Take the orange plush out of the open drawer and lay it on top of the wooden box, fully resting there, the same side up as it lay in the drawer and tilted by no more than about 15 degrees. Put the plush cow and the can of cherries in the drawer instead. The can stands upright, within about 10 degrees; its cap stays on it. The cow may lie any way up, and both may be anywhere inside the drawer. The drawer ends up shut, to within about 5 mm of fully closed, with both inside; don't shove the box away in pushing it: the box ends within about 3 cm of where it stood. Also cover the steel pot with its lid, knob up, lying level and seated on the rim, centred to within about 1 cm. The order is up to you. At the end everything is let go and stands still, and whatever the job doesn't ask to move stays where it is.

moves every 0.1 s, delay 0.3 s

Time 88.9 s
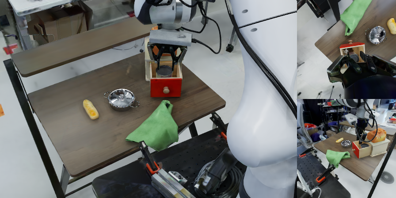C542 R515708516496599491400497508043e541574427

R509539460514492496482
R508548479514492497492
R506542507513494498500
R503535529513495498500
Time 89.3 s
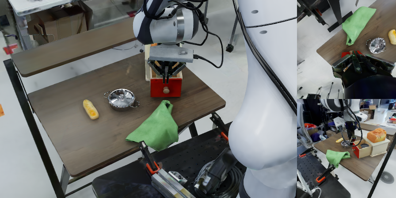C542 R515712499498600500400498504004e540566420

R500524550516496499500
R497516563519497499500
R497512570518498499500
R497512572516498499500
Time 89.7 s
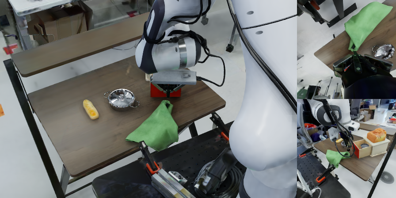C542 R517722497499599511400499499000e537569421

R496512568511498498500
R496512562507497498500
R496511553505497498500
R497511544503497498500
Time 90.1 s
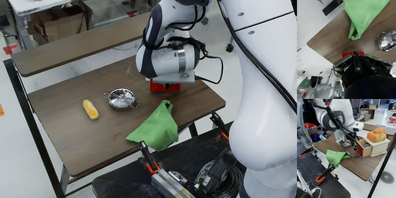C542 R516724511498597526400499499000e535576426

R498511536501497498500
R498510532501497498500
R498509525500497498500
R498509519500497498500
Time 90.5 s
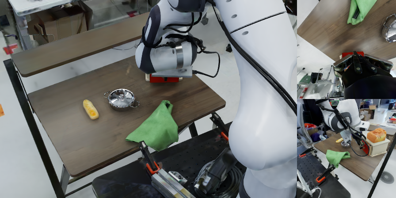C542 R516724523498595531400498499000e534582430

R498509514500498498500
R499508511500498498500
R499508510500498498500
R499508510500498498500
